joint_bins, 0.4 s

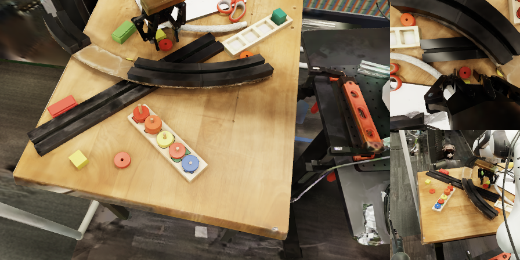R joints -14 40 -4 -96 14 126 32, 609 -162 17, -13 21 -97, 85 52 0, 51. Camera 525 410 634, 1 -45 -89, -100 -1 0

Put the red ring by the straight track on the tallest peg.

128 128 128 128 128 128 128 158
